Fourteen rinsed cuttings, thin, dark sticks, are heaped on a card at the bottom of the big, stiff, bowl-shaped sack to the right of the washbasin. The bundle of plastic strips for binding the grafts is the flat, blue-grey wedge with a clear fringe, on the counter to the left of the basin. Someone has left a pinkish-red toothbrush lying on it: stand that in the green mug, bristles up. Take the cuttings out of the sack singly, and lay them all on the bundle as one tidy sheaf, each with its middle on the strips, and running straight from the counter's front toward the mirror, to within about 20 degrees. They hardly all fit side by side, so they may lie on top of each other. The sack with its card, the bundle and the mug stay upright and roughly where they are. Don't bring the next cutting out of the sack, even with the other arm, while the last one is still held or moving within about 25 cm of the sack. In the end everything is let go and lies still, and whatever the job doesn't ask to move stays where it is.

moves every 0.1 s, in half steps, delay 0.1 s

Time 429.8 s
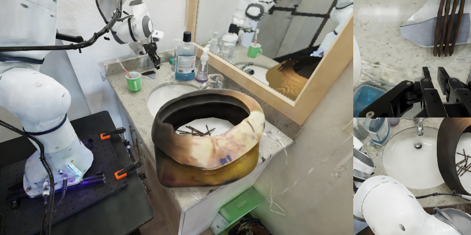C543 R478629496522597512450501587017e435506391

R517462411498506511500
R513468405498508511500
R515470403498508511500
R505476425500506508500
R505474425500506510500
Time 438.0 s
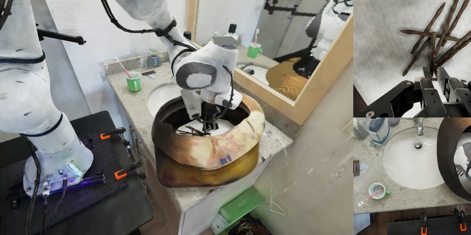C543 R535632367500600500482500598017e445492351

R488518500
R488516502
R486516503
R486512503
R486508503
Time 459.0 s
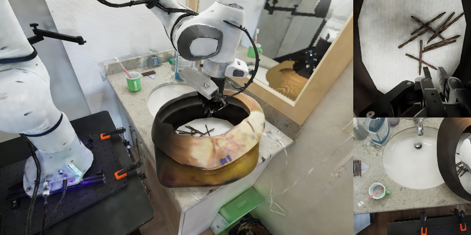C543 R534610371500600500442500582016e433486345

R502498502
hold
hold
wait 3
R501528496500502490500
R506558491502502479500
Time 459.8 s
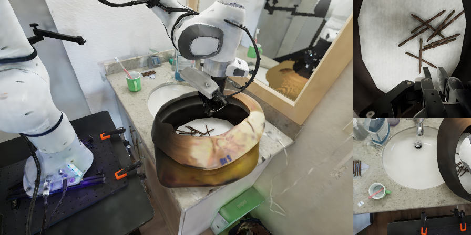C543 R535610371501600500442500582016e434486345

R506578489503502473500
R500594488503502473500
R498590492501502477500
R497572496502502481500
R501558504502502487500
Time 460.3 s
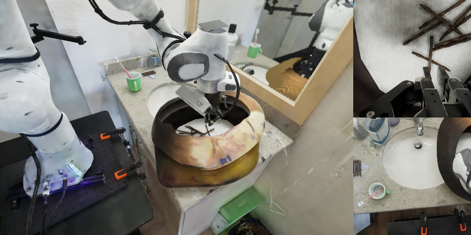C543 R538623370515599502443507582016e438488347

R502546510503502493500
R501538514
R499526516
R501522514
R502518512
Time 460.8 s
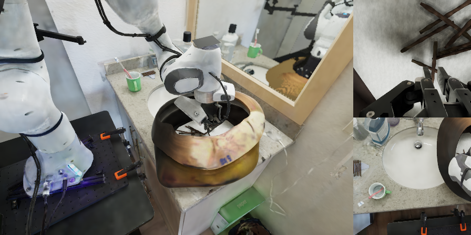C543 R538632370518598502445508583016e444491350

R504518511
R504518509
R504516509
R504514507
R504512507
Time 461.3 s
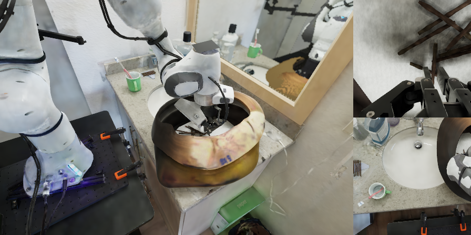C543 R539635371518598502445508583016e446492352

R502512508
R502508508
R501504506
R501502506
R501500506
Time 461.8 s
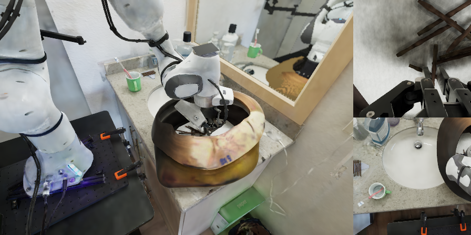C543 R539637371518598502445508583016e447493353

R501500506
R501500506
hold
hold
hold
hold
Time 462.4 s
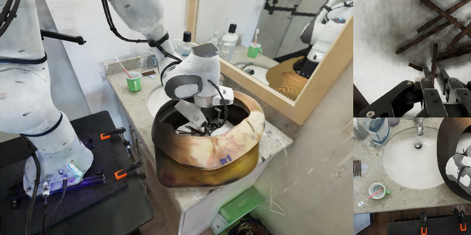C543 R540637372519598503444508583016e448493352

hold
R496500499
R496500499
R496500499
R496500499
R496500499
R496500499
R496500499
R496500499
R496500499
R496500499
R496500499
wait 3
R496500499498500500485
R496500499498500500485
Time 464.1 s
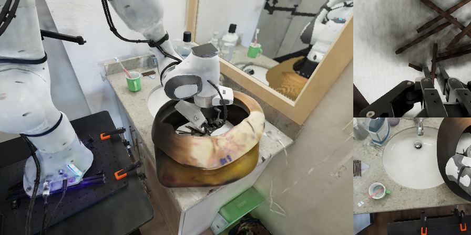C543 R539637372519598503444508583015e448493352

R498500498498500500488
R500500500
hold
hold
hold
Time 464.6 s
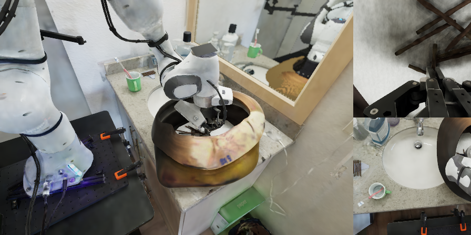C543 R539637372519598503444508582005e447493352

hold
hold
hold
R498480498
R493460497
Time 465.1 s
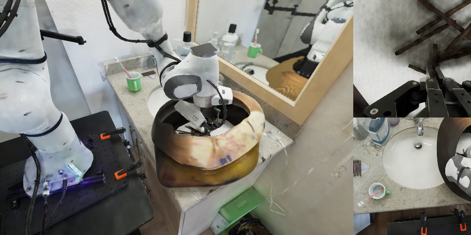C543 R539637372519598502444509582005e447493352

R490440490
R489424486
R485400487502500508496
R482386491501500514496
R482368504499500527496
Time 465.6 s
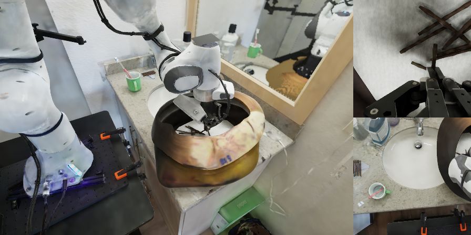C543 R537629370515599501444508582005e441490349

R490358512497500533496
R503390514499500523496
R515430511498500513496
R514470507
R513492505
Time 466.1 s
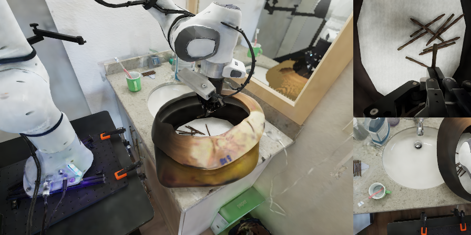C543 R533610371500600500443500582005e432486344

R516494507
R518494507
R518494507
R513496505
R509498504
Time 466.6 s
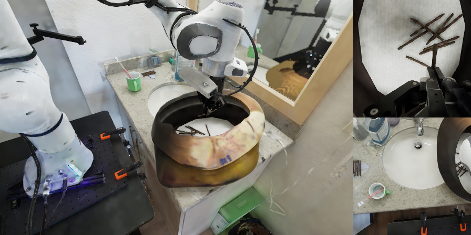C543 R534609371499600499443500582005e433486345

R505500503
hold
hold
R496500503
R496500503
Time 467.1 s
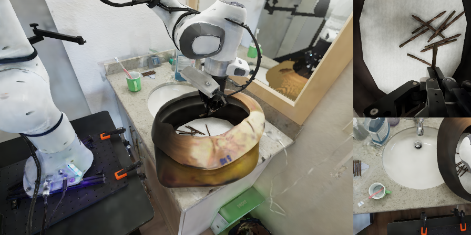C543 R535609371499600499443500582005e433486345

R496500503
R496500503
R496500503
R496500503
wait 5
R493466506502500498496
R490432512
R477408535503502495496
R466396554503502493496
R455420570503502493496
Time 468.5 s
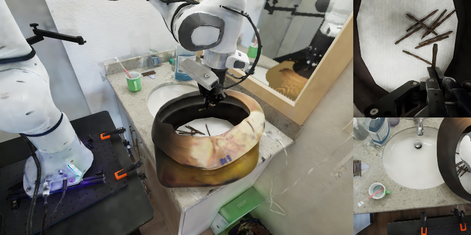C543 R533602375500600501444499583005e430485344

R450450575
R453478561
R453496559497500496496
R453504559499502494496
R457504552499502494496
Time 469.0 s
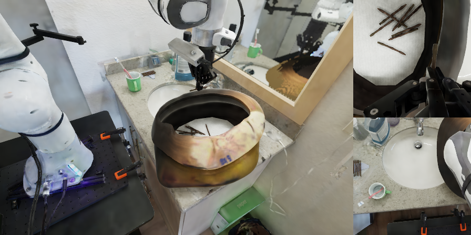C543 R525594390501600503444498583005e423483342

R459506557498502492496
R459506561500502492496
R465506556500500492496
R463510559500500492496
R462512563500500490496
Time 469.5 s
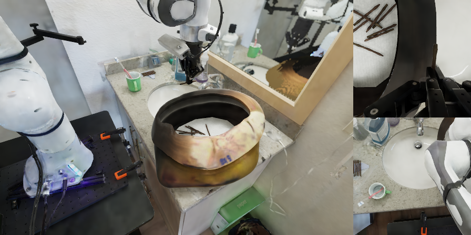C543 R517596403502600503445498584005e421483344

R466512556500502492496
R465516560500502492496
R466520564502502491496
R471520559502500491496
R470526563500500492496
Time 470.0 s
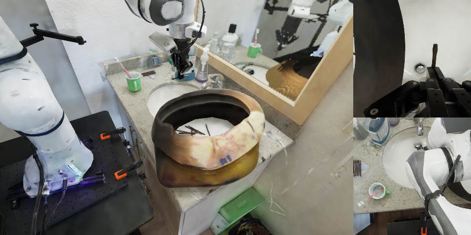C543 R508598416504600504447498584005e420483346

R469532568500500492496
R476532560500500492496
R474534564500500492496
R475536566500500492496
R472538573498500492496
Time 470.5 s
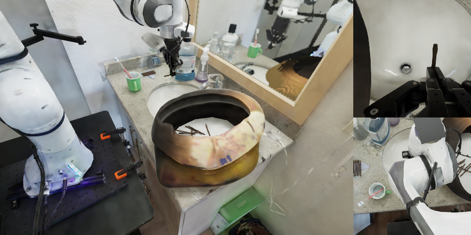C543 R500602428505600506447498585005e421484349

R481532557498500492496
R484530560498500492496
R485530566500500492496
R481532579500500492496
R486528570500498492496
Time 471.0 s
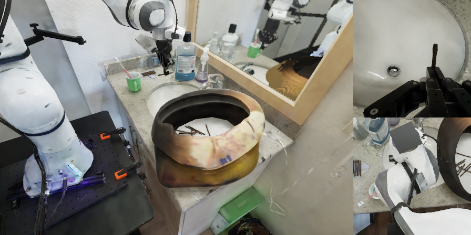C543 R492608439506600506448498586005e423485354

R484530573500498492496
R483532577500500492496
R478534584500500492496
R484530573500500492496
R485532577501498494496
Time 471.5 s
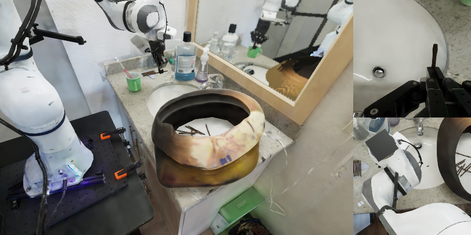C543 R485613452508599506449499586005e426487361

R483532579501500494496
R479534588502500491496
R485530575502498491496
R481534577503498493496
R480534582501498494496
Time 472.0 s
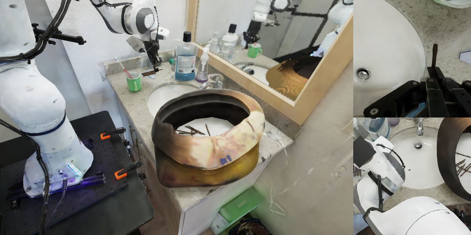C543 R478617464510599507450499587005e429490368

R477536588503500493496
R483532577501500494496
R481536579501500494496
R483538579502498491496
R483538579502498491496
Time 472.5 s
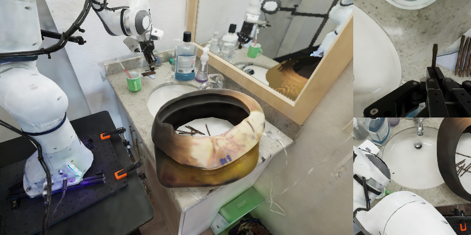C543 R471622476511599507451499587005e430495377

R489534566501498494496
R498538551501498494496
R508540537501498494496
R514542528501498494496
R515540525501498494496
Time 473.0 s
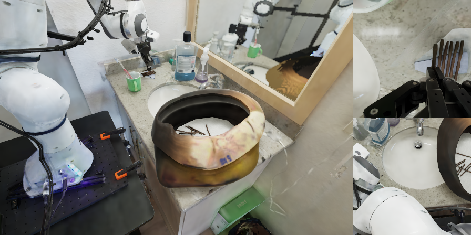C543 R466628484511599507451499587005e432499384

R515534523502498491496
R515530522502498491496
R512526520502498491496
R512524520501496494496
R512524520501496494496
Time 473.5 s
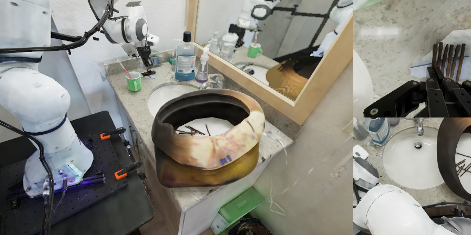C543 R466633486512599507452499588005e433502387

R514520518501496494496
R515516515503496493496
R515512513502496491496
R517508513502498491496
R515508511500498492496
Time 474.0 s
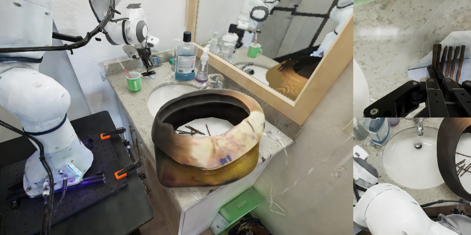C543 R466635487511599508451499587005e433504388

R515506511501496494496
R512506510
R507506507
R505504503
hold
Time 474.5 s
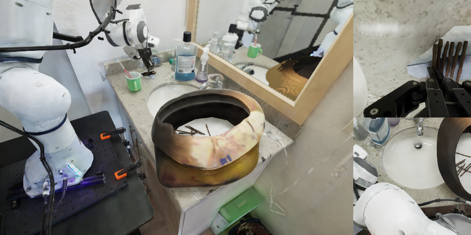C543 R467636488514599508450500587005e433504389

hold
hold
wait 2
R500498498500502500514
R500498498500502500512
R500498498500500500510
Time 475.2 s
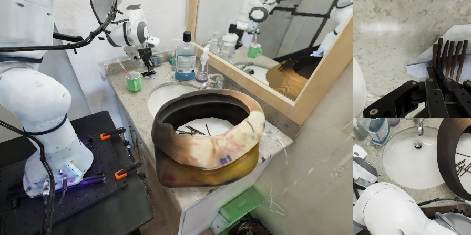C543 R468636488514599508450500587011e433505390

hold
hold
hold
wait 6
R503464493
R506430489
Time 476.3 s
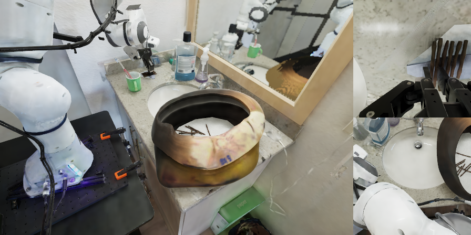C543 R468636489514599508450500587016e433504389

R519412461498492500500
R529406433496484503500
R533424410495478505500
R532444396493476507500
R527460392491474508500
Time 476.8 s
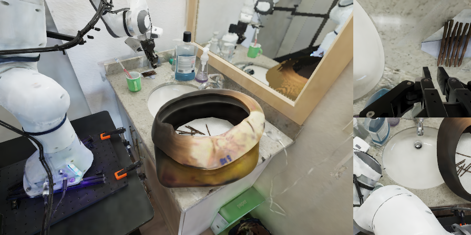C543 R475622483516598510444501583016e432498381

R511476414493480507500
R508476419496480509500
R510474416496478509500
R517470411496474509500
R513474424495480507500
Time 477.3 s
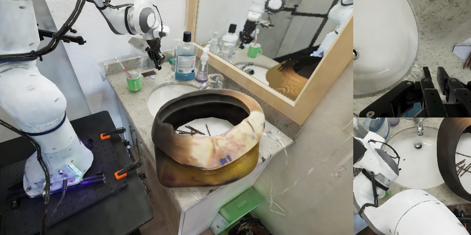C543 R482617469514599508434503575016e431492371

R515472422495480507500
R514470420495478507500
R519468412498474509500
R513472426497480507500
R515470423497478507500
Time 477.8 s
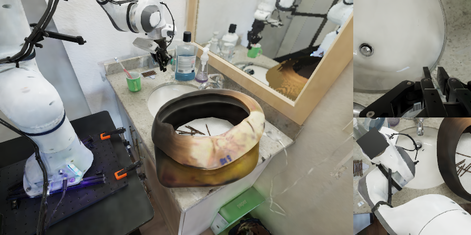C543 R489612456512599508425504566016e428489363

R517470421497478507500
R521468414498474509500
R516472427497480507500
R517472425497480507500
R517470425497478507500
